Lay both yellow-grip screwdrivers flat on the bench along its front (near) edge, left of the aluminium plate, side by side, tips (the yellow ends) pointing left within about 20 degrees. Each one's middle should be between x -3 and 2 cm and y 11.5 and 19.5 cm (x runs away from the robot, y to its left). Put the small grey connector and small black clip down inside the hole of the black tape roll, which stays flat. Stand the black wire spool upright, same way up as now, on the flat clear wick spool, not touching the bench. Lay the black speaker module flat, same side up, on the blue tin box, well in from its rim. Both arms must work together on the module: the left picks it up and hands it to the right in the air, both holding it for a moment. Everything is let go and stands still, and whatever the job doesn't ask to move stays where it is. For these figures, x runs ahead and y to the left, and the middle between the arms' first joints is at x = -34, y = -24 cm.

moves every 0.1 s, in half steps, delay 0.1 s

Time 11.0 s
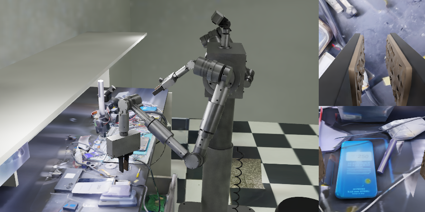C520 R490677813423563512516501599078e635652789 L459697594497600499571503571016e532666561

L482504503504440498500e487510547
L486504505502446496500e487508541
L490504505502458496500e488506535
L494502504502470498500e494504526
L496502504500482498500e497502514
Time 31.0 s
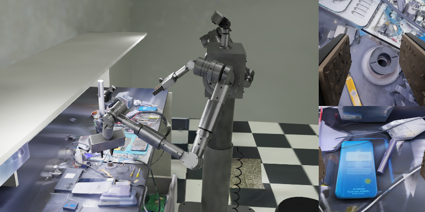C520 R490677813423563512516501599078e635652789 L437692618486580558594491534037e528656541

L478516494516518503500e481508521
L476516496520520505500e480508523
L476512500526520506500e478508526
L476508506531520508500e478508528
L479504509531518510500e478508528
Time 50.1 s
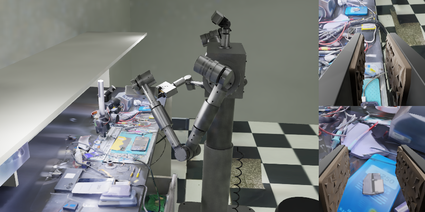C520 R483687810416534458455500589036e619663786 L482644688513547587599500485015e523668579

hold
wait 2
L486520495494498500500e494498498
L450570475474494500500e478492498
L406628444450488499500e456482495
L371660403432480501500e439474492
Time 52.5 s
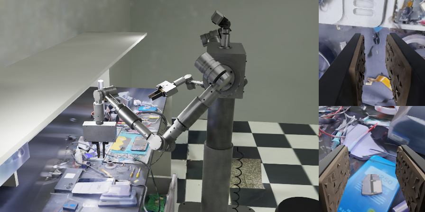C520 R484686810416534458455500589036e619663787 L430698625500600501600500493015e497653573

L500522496500528500500e501496486
L500508498500510500500e502500494
hold
hold
hold
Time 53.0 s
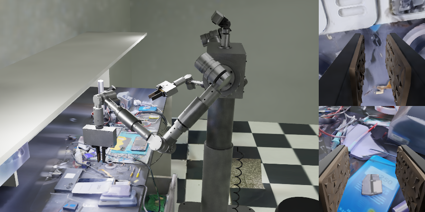C520 R484686810416534458455500589036e619663787 L430703624500600500597500475015e498653570

hold
L500502500
L502504500
L502506500
L500506498
L500504498
L502504500
hold
L500504500
L500506500
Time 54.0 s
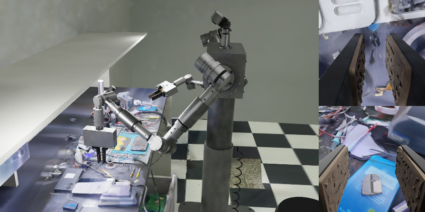C520 R484686810416534458455500589036e619663787 L430704624500600500597500475015e498653570

L500506500
L500506500
L500506500
L500506500
hold
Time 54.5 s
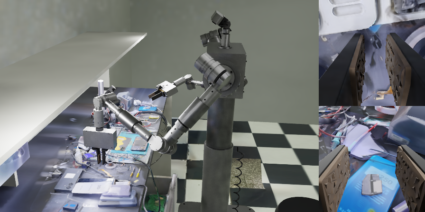C520 R484686810416534458455500589036e619663787 L430705624500600500597500475015e498653570

L500504500
L500504500
L500504500
L500506500
L500506500
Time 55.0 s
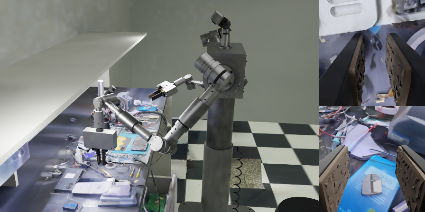C520 R484686810416534458455500589036e619663787 L430706624500600500597500475015e499653570

L500506500
L500504500
L502504500
L500504500
L500500500
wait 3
L500500500500500500495
L500500500500500500495
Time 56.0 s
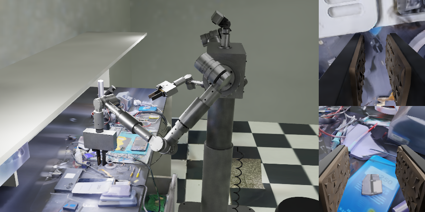C520 R484686810416534458455500589036e619662787 L430707624500600500597500475014e499654570

hold
hold
hold
hold
L500500500500500500488
L498500500500500500488
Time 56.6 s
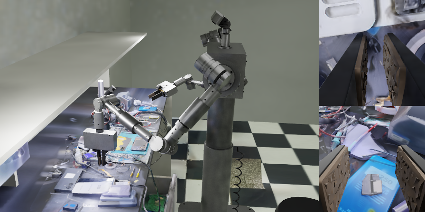C520 R484686810416534458455500589036e619662787 L430707624500600500597500475009e499654570

L498492500500500500493
L500484500500500500493
L500476500500500500493
L500472500
L498470500
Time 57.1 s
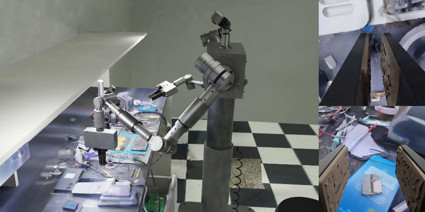C520 R484686810416534458455500589036e619662787 L431704623501600499597499475007e498653570

L500470500
L500482500
L500496500
hold
hold
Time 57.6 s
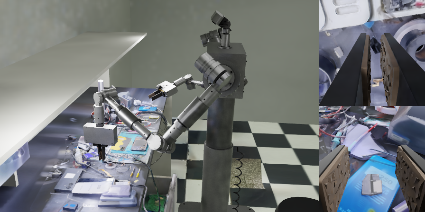C520 R484686810416534458455500589036e619662787 L431700624501600499597499474007e496652570

L480502495500502500493e490492501
L437504482500508500493e466474504
L406502470500512502493e450458505
L420496475502508502493e458464505
L465496490e482484503
L492498499
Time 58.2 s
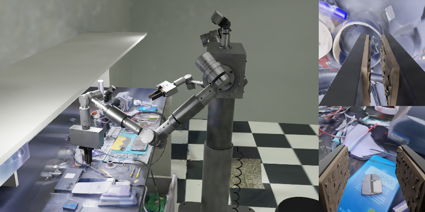C520 R484686810416534458455500589036e619662787 L415700618501600500595499469007e489646570

hold
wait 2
L500508502
L500516502
L502510502
hold
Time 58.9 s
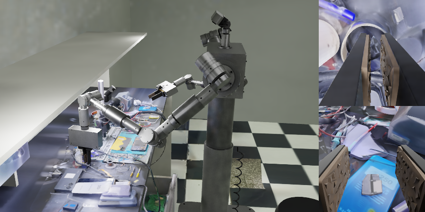C520 R484686810416534458455500589036e619662787 L415701619500600500595500469007e489645571

L500500500498500500514
L500500500498500500508
hold
L500502500
L506500504
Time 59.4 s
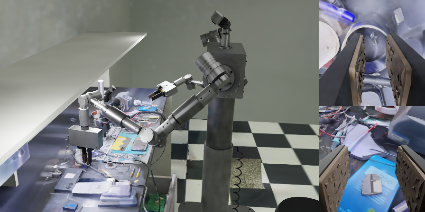C520 R484686810416534458455500589036e619662787 L415701619500600500595500469015e489646571

L513498507
L513500507
L515502507
L513500507
L506500504
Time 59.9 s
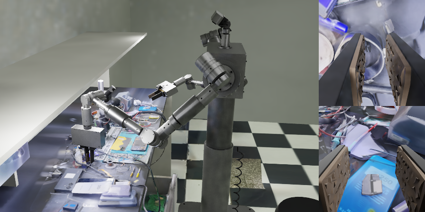C520 R484686810416534458455500589036e619662787 L417701621500600500595500468015e490647571

L506500502500496500504
L508500503500492500500
L510500505500490500500
L508500505500492500500
L506500504500494500500
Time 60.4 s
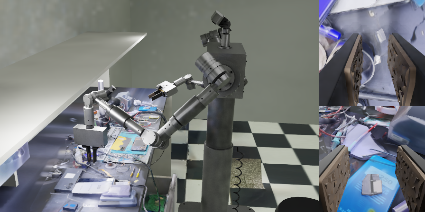C520 R484686810416534458455500589036e619662787 L420701622500600500596500473019e491648572

L506498502500492500500
L506500502500492500500
L506500504
L504500504498496500500
L504500502498494500500
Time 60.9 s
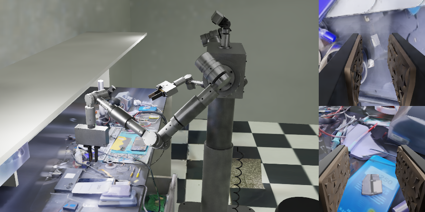C520 R484686810416534458455500589036e619662787 L421701623500600500598500479019e492649572

hold
L506494504500482500500
L508488505500468500500
L506492504500436500500
L502498500500406500500
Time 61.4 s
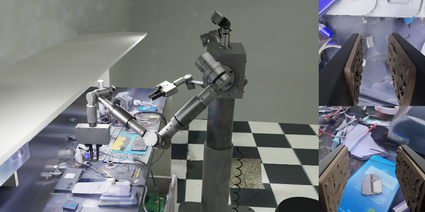C520 R484686810416534458455500589036e619662787 L423699623500600499600500502019e493651574

L500502502500400500500
L500502504500400500500
L502500504502400500500
L502498502502402500500
L500500502500402500500
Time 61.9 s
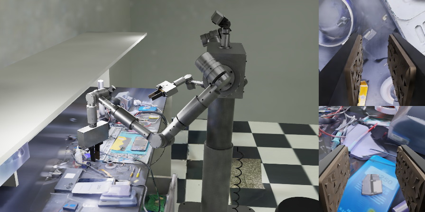C520 R484686810416534458455500589036e619662787 L423700623501600500555500584019e498656583

L500500504500400500500
L500500504500444500500
L500500504500490500500
hold
hold
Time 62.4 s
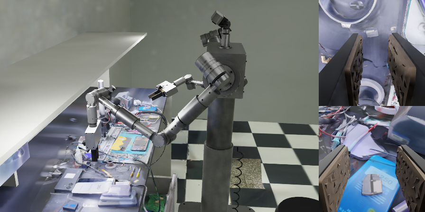C520 R484686810416534458455500589036e619662787 L423700624500600501504499600019e500658590

L500512498
L500524498
L500522498
L502522498
L500522500
L500518500
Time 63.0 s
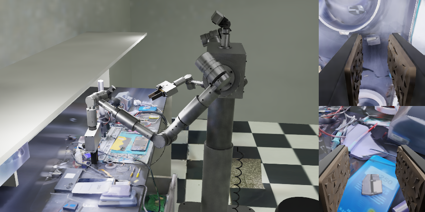C520 R484686810416534458455500589036e619662787 L422704624500600501504499600019e501658590

L502512500
L502508500
L500506500
L500506500
L500504500
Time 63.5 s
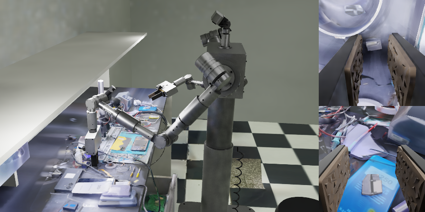C520 R484686810416534458455500589036e619662787 L422707624500600501504499600019e502659590

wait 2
L500502500
L500502500500500500495
L500502500500500500495
L500502500500500500495
hold
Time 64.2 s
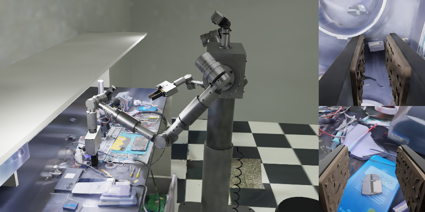C520 R484686810416534458455500589036e619662787 L422707623500600500504500600014e502659590

hold
hold
L500500502500500500487
L500500502500500500487
L500494500500500500490
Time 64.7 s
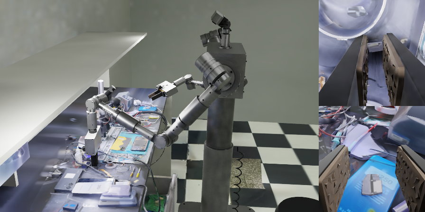C520 R484686810416534458455500589036e619662787 L422707623500600500504500600011e502659590

L500486500500500500490
L500476502500500500490
L500470500
L498468500
L498470500
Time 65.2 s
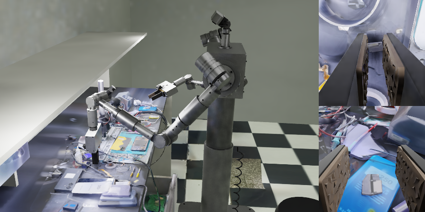C520 R484686810416534458455500589036e619662787 L423703623501600500505500600011e501659590

L500482500
L500494500
hold
hold
L494500498500492500490e494496502
L479500493500476500490e486492507
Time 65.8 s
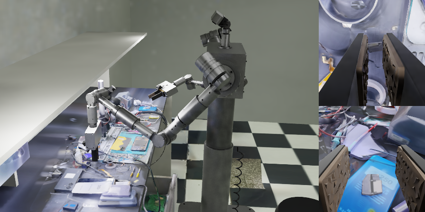C520 R484686810416534458455500589036e619662787 L423700623501600500503500600011e500658590

L465500490500462500490e479486511
L459498489500454500490e475482514
L463498490500458500490e479484513
L476498496500474500490e487490509
L488498499500490502490e494496504
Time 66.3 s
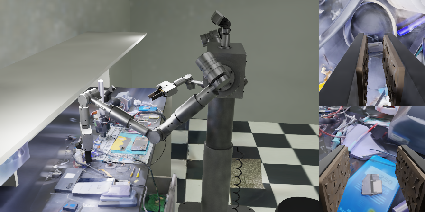C520 R484686810416534458455500589036e619662787 L415700621501600500469500595011e495655593

hold
hold
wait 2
L500506500
L502514502
L502510502
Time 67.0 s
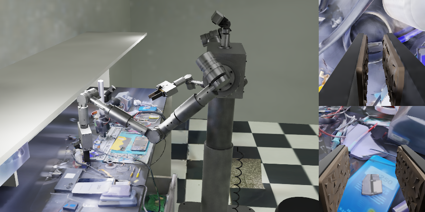C520 R484686810416534458455500589036e619662787 L413700621500600500467499594011e495654593

hold
L500500500500500498514
L500500500500500498508
hold
hold
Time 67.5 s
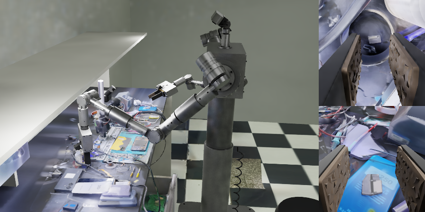C520 R484686810416534458455500589036e619662787 L414702621501600500467500594020e495654593

L504486500498500502500
L508470501498500506500
L508466501499500508500
L512466501496500506500
L518460501497500508500
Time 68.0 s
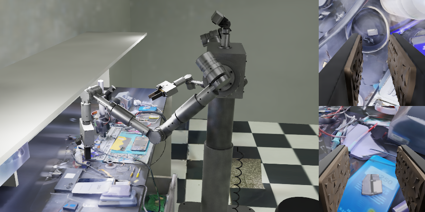C520 R484686810416534458455500589036e619662787 L415695621496600499466499594019e496655593

L524454500497500510500
L514472501498500506500
L504494500
hold
hold
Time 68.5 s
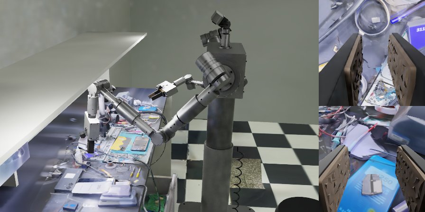C520 R484686810416534458455500589036e619662787 L419688621490600497467499594019e499657594

hold
hold
hold
hold
hold
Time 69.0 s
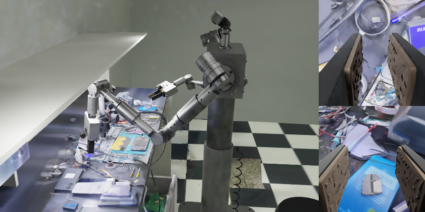C520 R484686810416535458455500589036e619662787 L419688621490600497467499594019e499657594

hold
hold
hold
hold
hold
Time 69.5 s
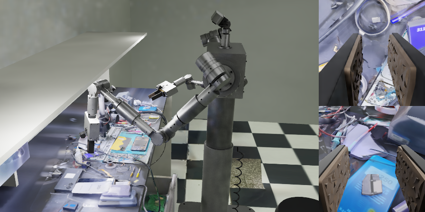C520 R484686810416535458455500589036e619662787 L419688621490600497467499594019e499657594

done
